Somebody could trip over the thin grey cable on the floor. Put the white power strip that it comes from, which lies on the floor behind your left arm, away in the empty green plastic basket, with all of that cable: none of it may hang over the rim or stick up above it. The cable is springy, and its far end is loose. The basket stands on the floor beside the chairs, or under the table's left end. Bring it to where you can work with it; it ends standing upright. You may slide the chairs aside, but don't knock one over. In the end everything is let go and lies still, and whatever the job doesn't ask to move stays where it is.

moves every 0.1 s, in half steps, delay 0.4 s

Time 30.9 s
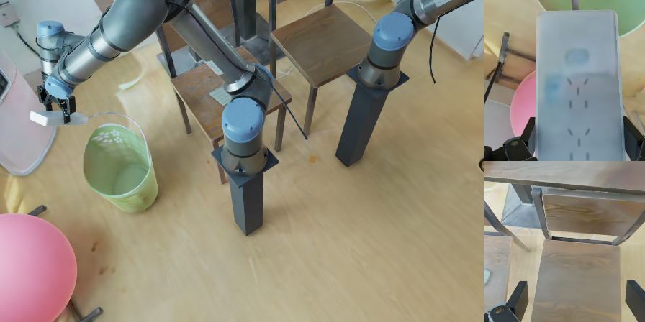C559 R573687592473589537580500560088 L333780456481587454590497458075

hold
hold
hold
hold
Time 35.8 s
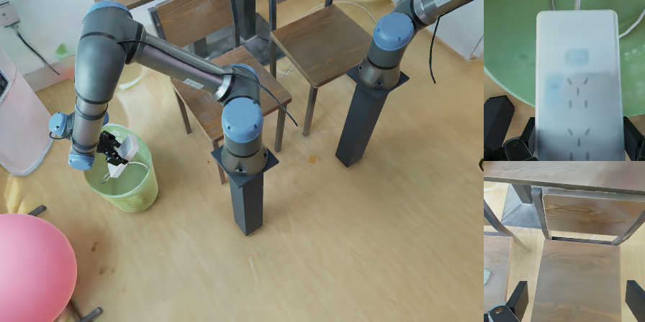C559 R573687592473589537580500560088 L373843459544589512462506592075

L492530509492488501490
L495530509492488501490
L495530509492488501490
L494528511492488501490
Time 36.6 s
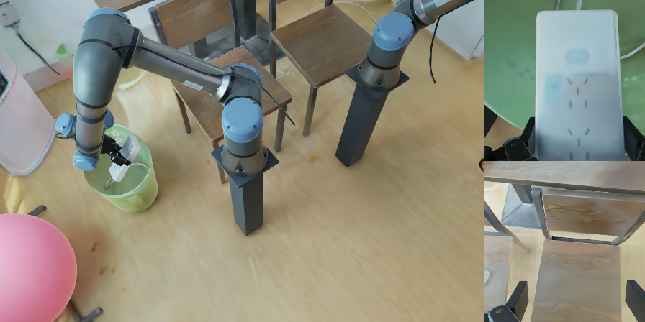C559 R573687592473589537580500560088 L371855463541591509448516584075

L496532507490486502490
L495526506493488502490
L496526505492490501490
L496528505492488501490
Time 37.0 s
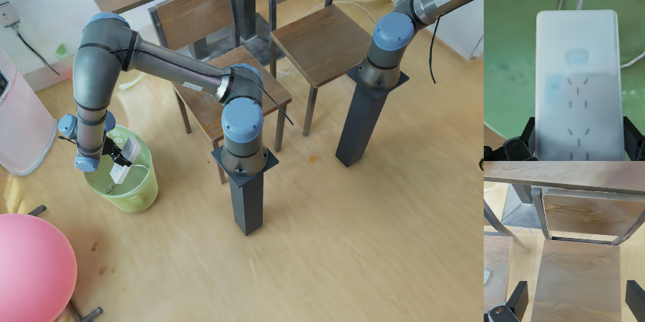C559 R573687592473589537580500560088 L370860464540591507441520578075

L498532506490486500490
L496532505492486501490
L495532506492486501490
L496524505493490502490
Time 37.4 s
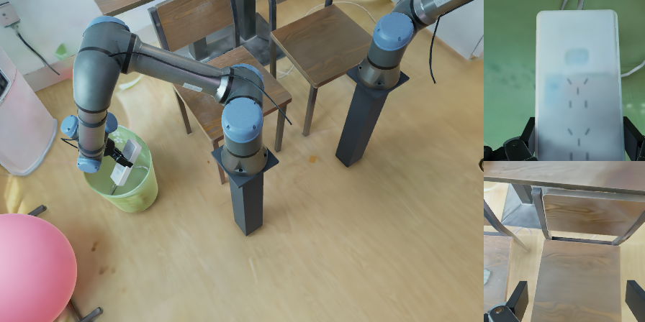C559 R573687592473589537580500560088 L369866465539592505435524572075

L496524505492490501490
L497526503492488501490
L496532505492486501490
L495532503492486501490
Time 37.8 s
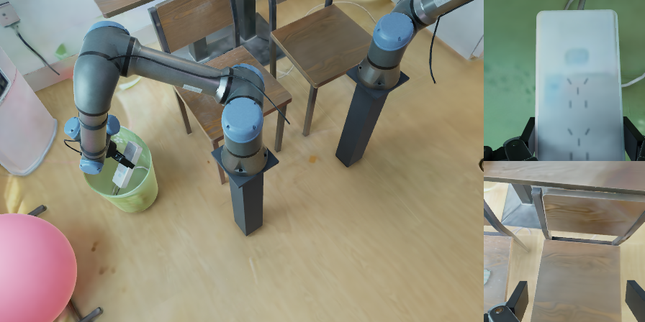C559 R573687592473589537580500560088 L369871466538592504429526566075

L495532503492486501490
L497524503494490501490
L497524503494490501490
L497526503493488502490
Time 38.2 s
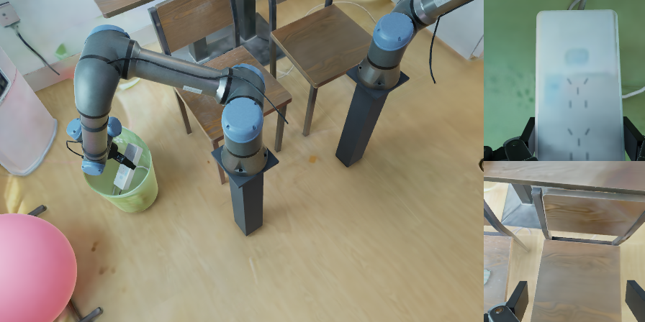C559 R573687592473589537580500560088 L368876467537593502424529559075

L496532502490484502490
L496532505490486502490
L495532503492486501490
L497524503494490501490
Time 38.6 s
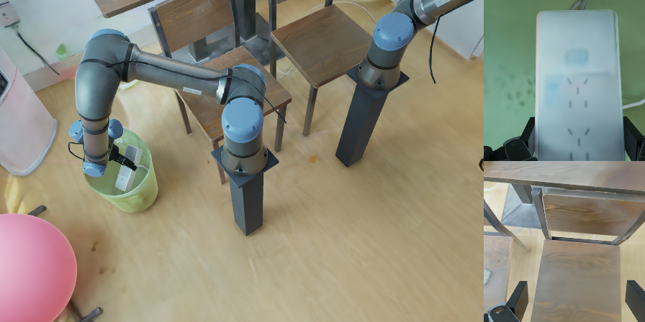C559 R573687592473589537580500560088 L367881467537593501420531551075

L496524502493488502490
L496526502493488502490
L495532503490486502490
L497532503492486501490
